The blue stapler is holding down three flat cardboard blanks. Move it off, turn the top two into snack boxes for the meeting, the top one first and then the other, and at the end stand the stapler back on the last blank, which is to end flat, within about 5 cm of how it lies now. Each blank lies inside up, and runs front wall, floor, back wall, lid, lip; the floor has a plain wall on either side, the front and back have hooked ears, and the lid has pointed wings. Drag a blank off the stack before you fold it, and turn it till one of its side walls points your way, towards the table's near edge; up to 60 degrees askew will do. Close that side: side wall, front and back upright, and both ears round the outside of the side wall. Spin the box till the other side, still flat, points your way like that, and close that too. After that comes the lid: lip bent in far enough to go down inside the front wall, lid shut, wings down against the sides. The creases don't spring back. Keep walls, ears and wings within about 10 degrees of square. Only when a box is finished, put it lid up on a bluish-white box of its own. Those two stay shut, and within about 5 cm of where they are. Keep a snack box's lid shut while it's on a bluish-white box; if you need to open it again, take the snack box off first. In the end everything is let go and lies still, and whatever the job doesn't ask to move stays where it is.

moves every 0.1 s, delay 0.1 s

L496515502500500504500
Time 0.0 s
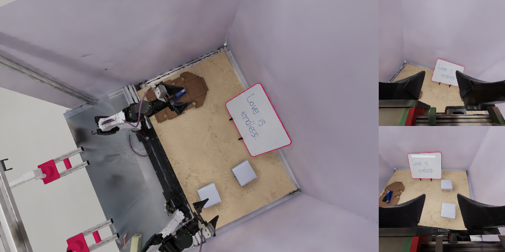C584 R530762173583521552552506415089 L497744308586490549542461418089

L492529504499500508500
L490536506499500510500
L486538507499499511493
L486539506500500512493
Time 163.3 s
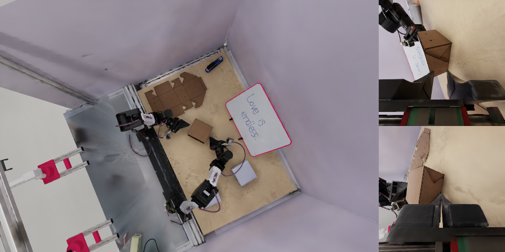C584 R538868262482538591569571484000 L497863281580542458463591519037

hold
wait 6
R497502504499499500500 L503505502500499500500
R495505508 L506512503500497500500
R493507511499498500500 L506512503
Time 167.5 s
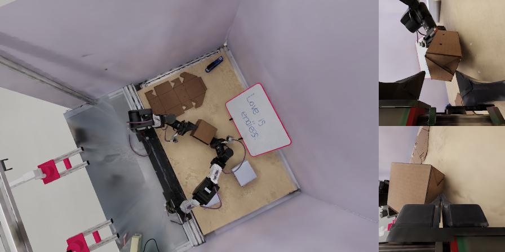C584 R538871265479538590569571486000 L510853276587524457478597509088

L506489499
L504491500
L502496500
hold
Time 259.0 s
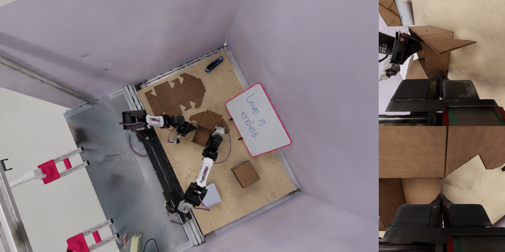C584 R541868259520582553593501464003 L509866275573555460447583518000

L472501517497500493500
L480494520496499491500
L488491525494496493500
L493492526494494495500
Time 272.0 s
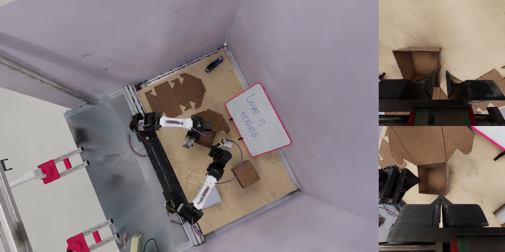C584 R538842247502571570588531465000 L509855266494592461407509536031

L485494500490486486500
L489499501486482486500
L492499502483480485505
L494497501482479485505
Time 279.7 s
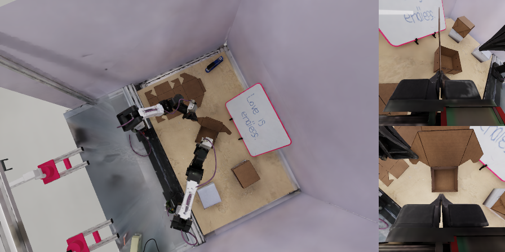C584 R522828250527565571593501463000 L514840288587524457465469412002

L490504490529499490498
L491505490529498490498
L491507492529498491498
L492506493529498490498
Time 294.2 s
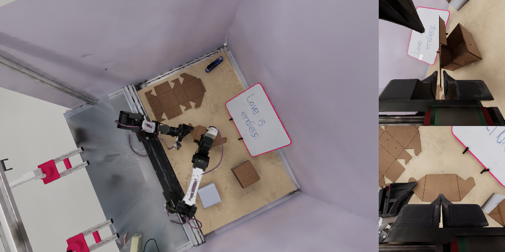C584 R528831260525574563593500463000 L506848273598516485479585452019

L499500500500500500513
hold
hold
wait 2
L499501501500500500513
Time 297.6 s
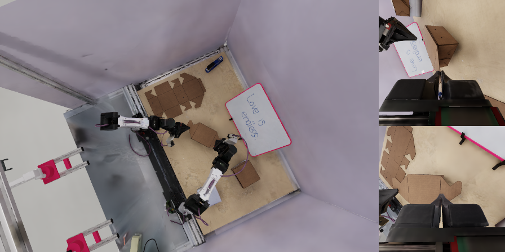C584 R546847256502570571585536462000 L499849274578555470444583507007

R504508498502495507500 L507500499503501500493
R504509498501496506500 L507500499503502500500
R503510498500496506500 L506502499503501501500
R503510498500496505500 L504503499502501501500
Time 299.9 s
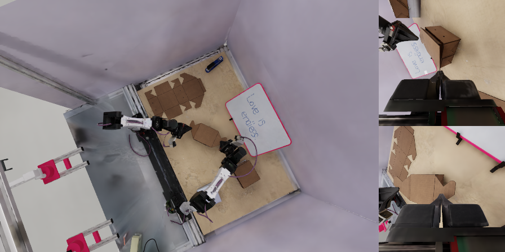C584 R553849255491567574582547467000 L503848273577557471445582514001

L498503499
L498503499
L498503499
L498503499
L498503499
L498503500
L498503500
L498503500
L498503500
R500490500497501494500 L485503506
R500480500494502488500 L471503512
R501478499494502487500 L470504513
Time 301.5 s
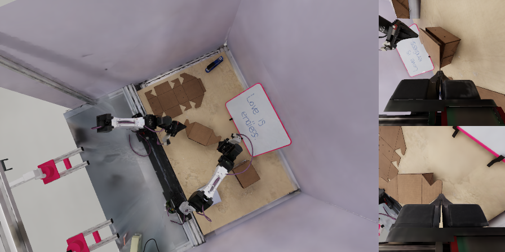C584 R551851254499576565585535460000 L493847276576556468444582511001

R492446505499503478500 L495506506504500500499
R479459505499503483500 L500503506504500499499
R470469506500503488500 L501503506504499498499
R463474508501503491500 L501503506504499498499
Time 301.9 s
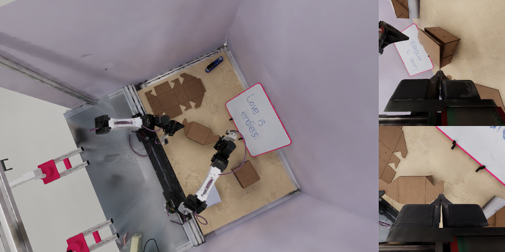C584 R549839256514577562590517459000 L490847277576556468444582511001

R463476509502504493500 L501503506503499499499
R464476510503505494500 L501502506503498499499
R475476508504505495500 L501502505
R480478507504505494500 L501501504501498500514
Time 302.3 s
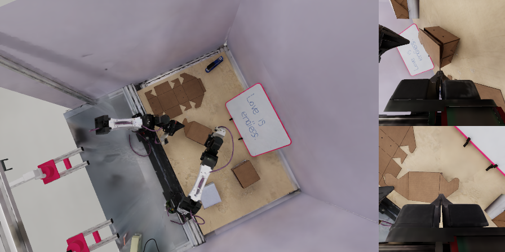C584 R533837260516578560592511462000 L490848277577556469445583513001

R485480507504506493500 L500501504500498500505
R492495507503506491500 L501498504498498499505
R497509509503504490500 L504491505495498496500
R505520508504504491500 L507486505492498494507
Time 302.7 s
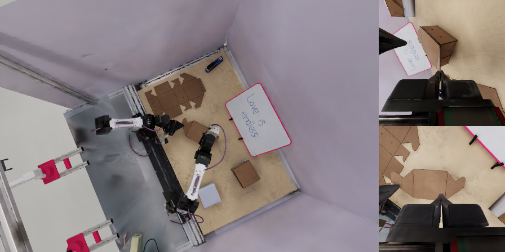C584 R527840261519579558592506461000 L489851279576558471442581512004

R511524509506505492500 L508484504488499493506
R512511512508504493500 L509483499490501492500
R510509514511503499500 L511480497489502491505
R509510514513503505500 L512479496489503490505
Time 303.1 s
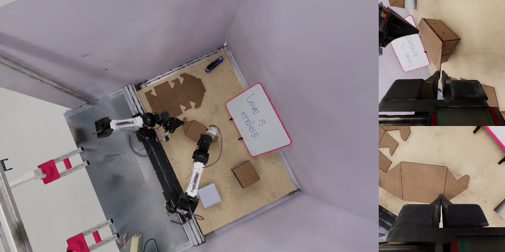C584 R526850259522580556592503460000 L489851282578556471442582503011

R507513512513503508500 L514478497490503490508
R506513510512503509500 L514479497491503490505
R506504511510503506500 L515480494494504491500
R503505506506502504500 L516480494497505491500
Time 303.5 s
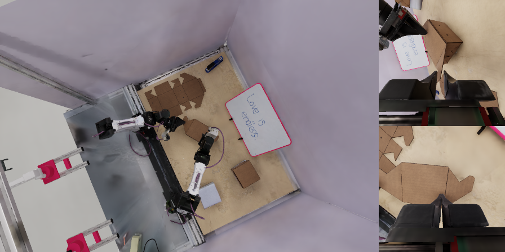C584 R527854262517576563591512460000 L491850283579552467444583496019

R501501502502502503500 L517482493500505492494
R502498500501502503500 L519481492503506492494
R504489499501502506500 L522480491505506492492
R507479498501502509500 L524479490508507492500
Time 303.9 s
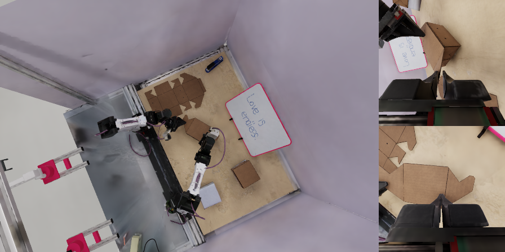C584 R528854263516574565591515460000 L492853282577553465442581495013

R520476494503501513500 L525476491509506492495
R533475494506501514500 L525475493510506492500
R537480494508501514500 L523475495510505491500
R536489494507500513500 L522478496509504492500
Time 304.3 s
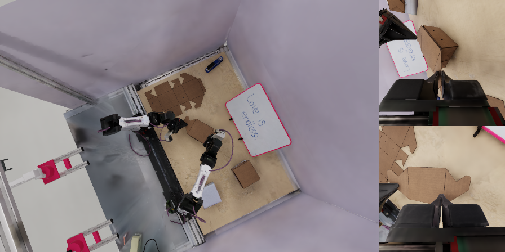C584 R532850261510574566588524459000 L495854280574556464440580501009

R528493497507498512500 L521479495508504492500
R523492501507497510500 L520479495507504493500
R516490503507496506500 L518479495506504493500
R516489503507497504500 L516480496505503493492
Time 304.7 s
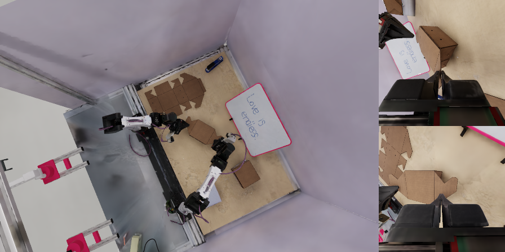C584 R544851257501573568582539457000 L498854279573559466440580508008

R514489504506497503500 L515481496505503493492
R514490504506497502500 L514482495504503494493
R514491504505498501500 L511487495503503497495
R513492503505498501500 L508492495502502499500
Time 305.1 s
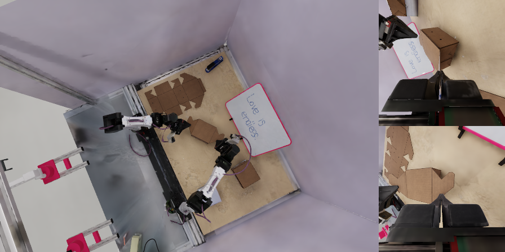C584 R547851256497571570580544459000 L501851279575557467444582512004

R513491504505498500500 L506494495
R513490504505498500500 L505495494501502500500
R513490503505499500500 L505496494
R511489504504499499500 L505496494
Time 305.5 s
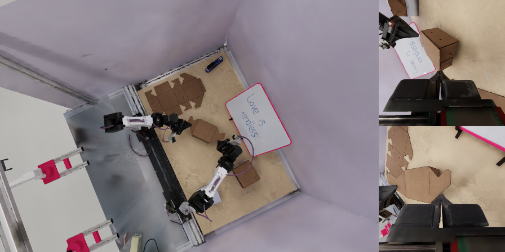C584 R550853256495570571579547460000 L502850279576557468445582514002

R508489505504499498500 L504496494
R506488506504498498500 L503495494
R505488506504498498500 L503496494
R505488506504498498500 L502496494
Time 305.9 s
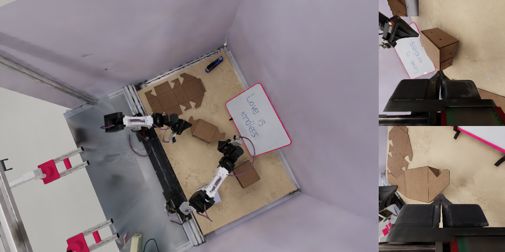C584 R551853255494569572578548460000 L503850279576557468445582515002

R506489505504499498500 L502496495
R506490504503499498500 L501497496
R504494502 L501497498
R503496502 L501497498
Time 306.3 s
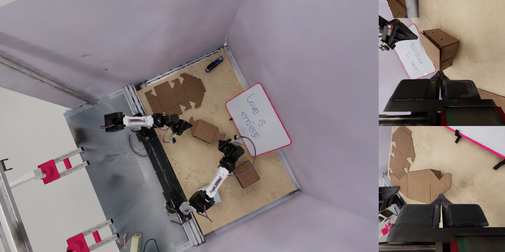C584 R552850256494568573579548462000 L503850278575558467444582516002

L501498499
L501498499
L501498499
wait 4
R487497507499500497500
R474494514497500494500
R474494514497501494500
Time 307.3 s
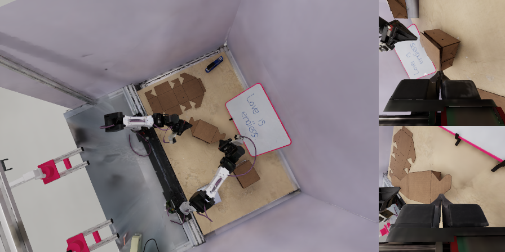C584 R552850257495568574580547463000 L503849278575558467444581515002

R465491517497501492500
R464487516497503490500
R471484513497505489500
R468483515498505486500
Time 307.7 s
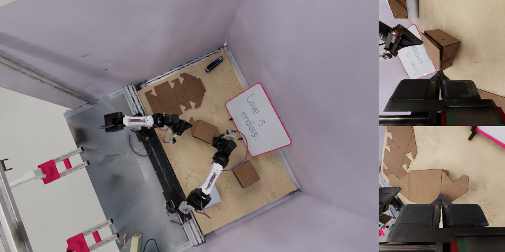C584 R541852262496572569584540463000 L503849277575557467444582515002

R466488516497505483500
R476491511498506485500
R481497508499506485500 L500502501
R487501506499507485500 L500505501
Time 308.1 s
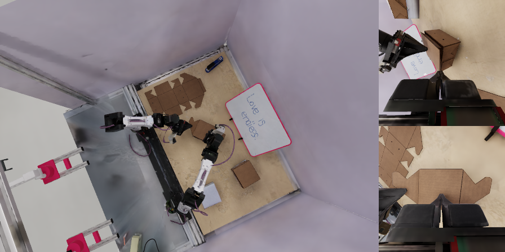C584 R529852268503575566589528464000 L503849277575557467444582515002

R495507502500507487500 L500506501
R498514499500507490500 L500508500
R499515497500505494500 L499508499501501500514
R498515494498504497500 L498508498500501500510
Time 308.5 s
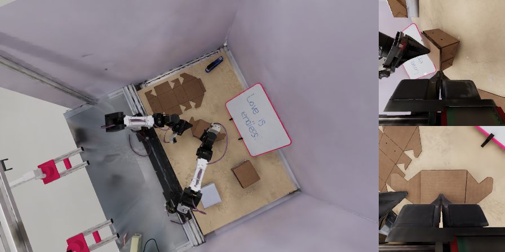C584 R528852270513573567591518462000 L504850278575557468444582515002

R496513493497503499500 L497508498500502500523
R498507497499503498500 L498506500501501499513
R498507497499503499500 L486502505501501498510
R498506497499503499500 L474499508
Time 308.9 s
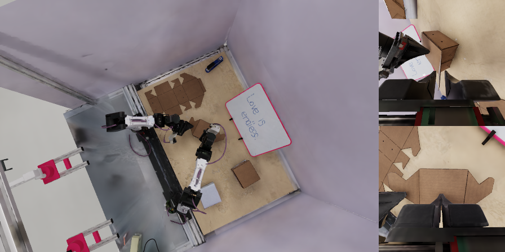C584 R528854269514574566590518461000 L503852277574558466443581514025

R498507497499503499500 L464494513502500497500
R498507496498503499500 L460490516503500497500
R498504495498502500500 L471485511503502499483
R498501493497502502500 L481484505502503503483
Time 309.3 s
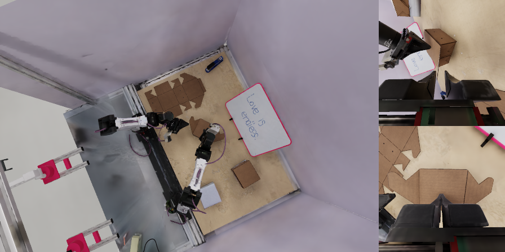C584 R528854270516572567590517461000 L495847281578554468447584513023

R500491492498501505500 L496491500502503505479
R501480492498501509500 L508491502502503503492
R515477488501501513500 L521499504503502501500
R529475487504501515500 L529506503503501500500
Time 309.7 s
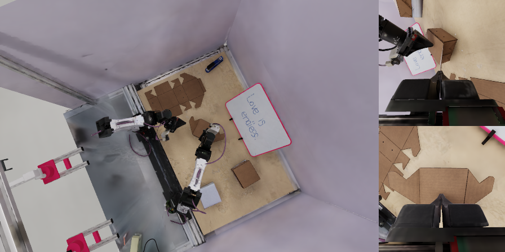C584 R527853269514574566590519460000 L493844281575556466444582512000

R537479487506501515500 L533503503504501497500
R537485488506500514500 L528493504505500493500
R528490493507498513500 L521483508506499490500
R522497495506497512500 L516479509505498490500
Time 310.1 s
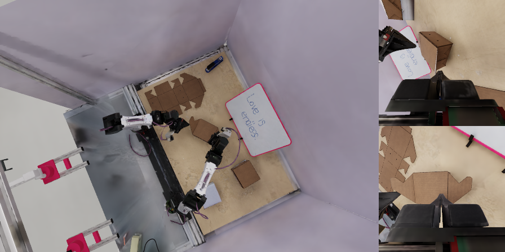C584 R541848265509572569585531457000 L499851280570561463439578513000

R513499497504496510500 L513483509505498492500
R510497499504496508500 L510486508505498494500
R512495499504496506500 L509488508504498494500
R512494499504496505500 L508488508504498495500
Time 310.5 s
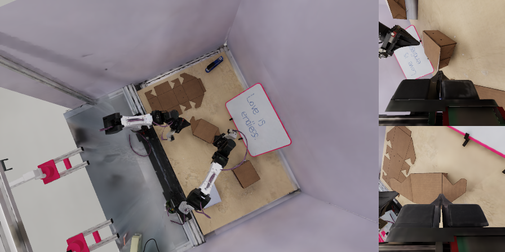C584 R545850264501571570582540458000 L500849280572559463441580514000

R511495499504497504500 L508489507504498495500
R510497498503497504500 L507490507504498495500
R508496498503497503500 L505493505503499496500
R509496499503497503500 L503496503502500498500
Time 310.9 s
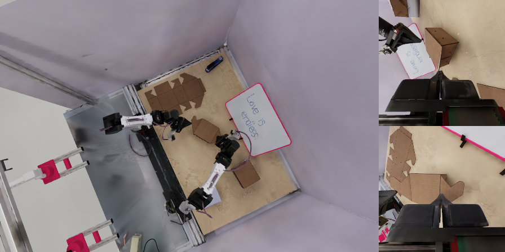C584 R549851263498570572580544459000 L502847281574558465443581514000

R510496499503497503500 L501498502
R508495499503498502500
R505494500503498502500
R502493500502498501500 L498502500
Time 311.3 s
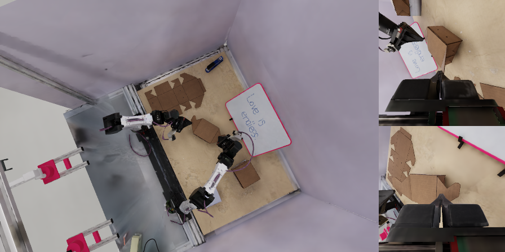C584 R551852263497569572579546460000 L503845282575557466445582515000

R501493500502498501500 L498503500
R501493500502498500500 L498503500
R502493500502498500500 L498502500
R502493500 L498502500
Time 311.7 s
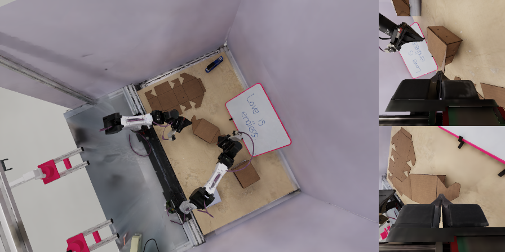C584 R551851263496569573579547461000 L503845282575557466445582516000

R502494500 L498502500
R501497500 L498502500
L499502499
hold
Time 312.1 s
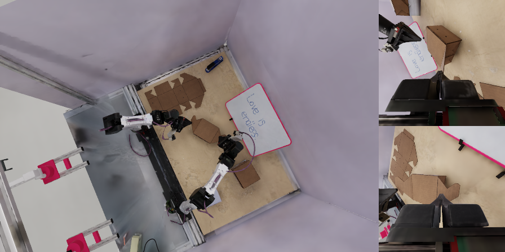C584 R552850263495567574580547462000 L503846282575557466445582516000

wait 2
R502500497502506505500 L505500502498501501500
R505500495505511509500 L511500505497502502500
R505500495505511509500 L517498508495504503500
R504497496504509506500 L520496509493505503500
R503492503505506502500 L513502505493505502500
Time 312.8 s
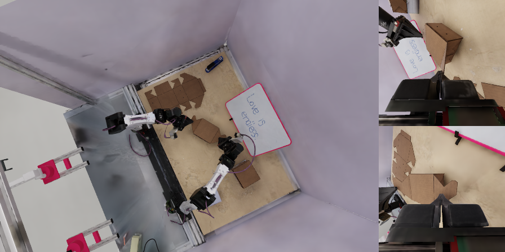C584 R552854260495568573574552457000 L506846285573559465442580514000

R500496507506504500500 L506509501493504502500
R499499506505503500500 L498524496494503502500
R498500504504502500500 L497533496495502501500
R500509503503502499500 L496540496496501500500
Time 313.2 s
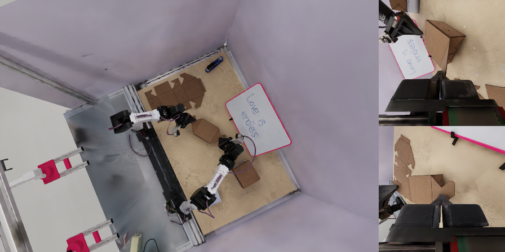C584 R553855261496566575572554456000 L508849287571558461440580510000

R500521502503501499500 L495542495
R495529505 L504534495499502497500
R492532511 L512527496501503495500
R488527516 L520518494502503494500
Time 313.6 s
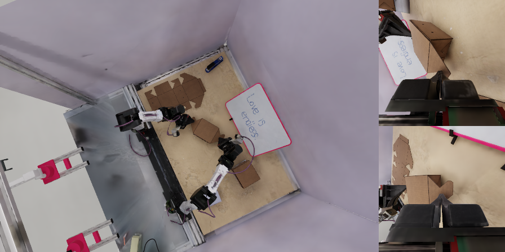C584 R553859261497565576572554457000 L507861286569560460438578509000

R483522519 L522511490503504494500
R480515519 L522504487504504494500
R481510518 L523499487504504494500
R488509511500503500500 L519496493504502494500
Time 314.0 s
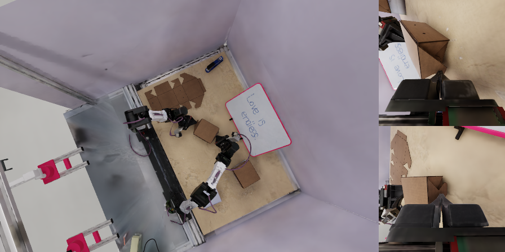C584 R549865265496564577573555458000 L511868285569559458439579511000

R494509506500504500500 L514494497503500495500
R497510502499504501500 L509494499502500496500
R497510501499503501500 L507494499501500497500
R497509501499503501500 L506495499501500497514
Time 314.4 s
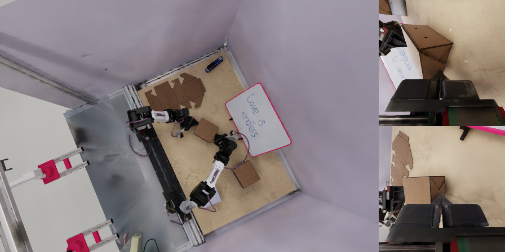C584 R547864267497563577573554458000 L514868284570559459441580514000

R497509501 L505495498501500497506
R498510498501498505500 L498494501503503492509
R498509496503494509500 L492493502505506487500
R498507496503492510500 L488495503505507487505
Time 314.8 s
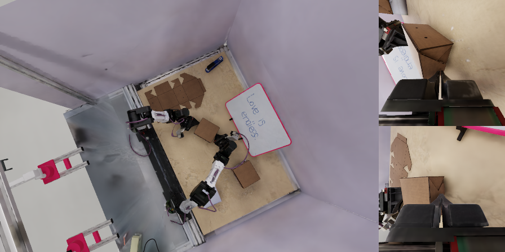C584 R548866267499564577572554457000 L515867284571558460442580515004

R499504495505488513500 L486494502504508487511
R502495496507487512500 L487492502503507488510
R507491494508487511500 L486493500501506489508
R505491493506489509500 L487495498500505492500
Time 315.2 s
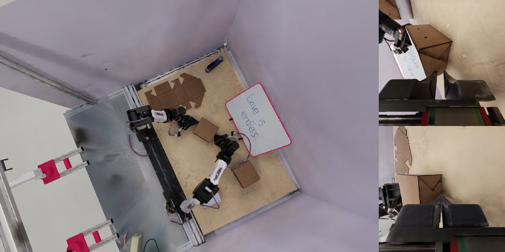C584 R547871266484560578568564464000 L513866285575551459454586522019

R501492493505490507500 L488494497499504493518
R498492495504491506500 L489493497498503494518
R499492495504492506500 L487494497496502494513
R502492495504493504500 L487495497496501496500
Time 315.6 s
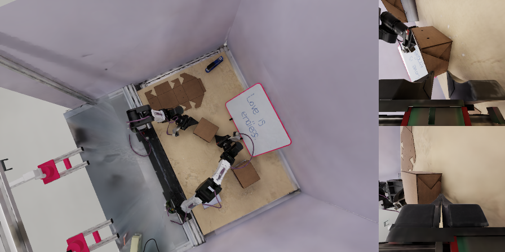C584 R547870265475556579565570471000 L511864285578546457461589523037

R503493495503495503500 L489496498497501497500
R503493495502496502500 L492497498497501499500
R502492497502497501500 L492499499
R503492498502497500500 L492500499
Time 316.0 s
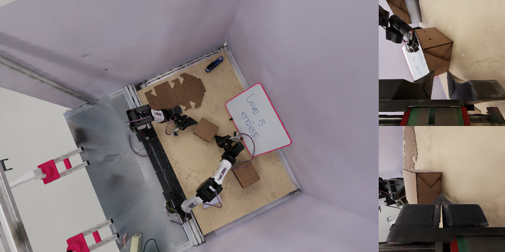C584 R547871265471554579564572473000 L511863285579543455464590523037

R503492497502498500500 L492500500
R503493498 L493501499
R503496498 L495501499
R501497499 L497502499
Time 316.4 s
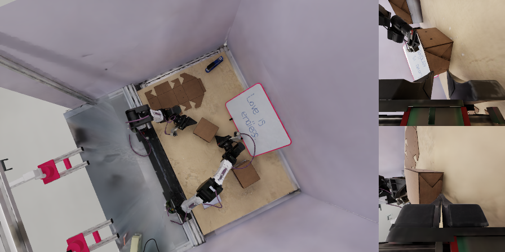C584 R548869264470553579564573475000 L509863285579542455465591522037

R500497500 L498502500
L499502500
L499502500
L499502500
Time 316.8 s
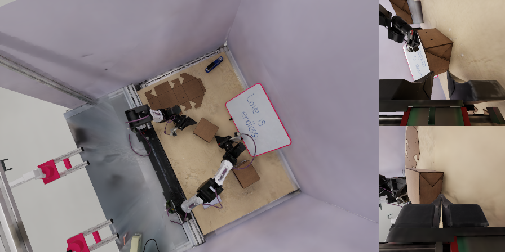C584 R548869264469553579564573476000 L509863284579541454464591521037

hold
L499502500
hold
hold
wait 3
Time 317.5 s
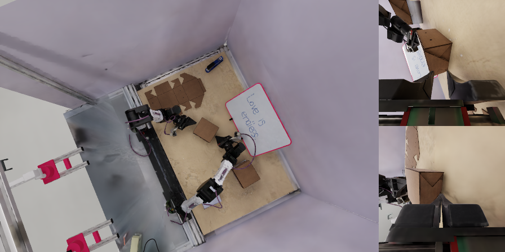C584 R548869264469553579564573476000 L508863284578542454464591521037

R497502504 L503507501
R493504507 L505514503
R492506509 L505515503
R491508510 L505512503
R491509509 L509501500502501497500
R493509506 L514496498502501496500
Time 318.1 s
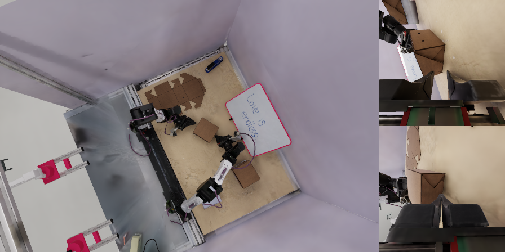C584 R547869266469552580564573477000 L508868285577544454461590520037

R497509503 L516496496502501497500
R499510501498503500500 L519496493501501497500
R500510501498503500500 L520490494502500497500
R500510501498502500500 L519486495
